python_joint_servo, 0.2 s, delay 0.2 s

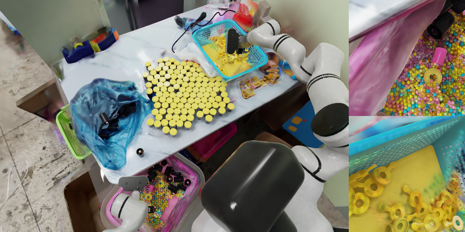R joints 29 71 -100 -40 -130 -46 119, 452 -652 125, 45 -42 -79, 57 -54 62, 5. L joints -32 -97 142 96 136 79 -204, 220 177 -33, 0 0 -100, -67 -74 0, 56. Camera 127 98 838, 32 -31 -89, -70 -72 0
right.servo_j([0.500, 1.235, -1.748, -0.694, -2.264, -0.803, 2.071])
right.gripper.move(0.005)
left.servo_j([-0.557, -1.685, 2.484, 1.680, 2.370, 1.370, -3.558])
left.gripper.move(0.056)

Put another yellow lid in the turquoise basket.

right.servo_j([0.542, 1.348, -1.758, -0.489, -2.256, -0.652, 1.981])
right.gripper.move(0.000)
left.servo_j([-0.629, -1.840, 2.544, 1.317, 2.372, 1.172, -3.341])
left.gripper.move(0.050)
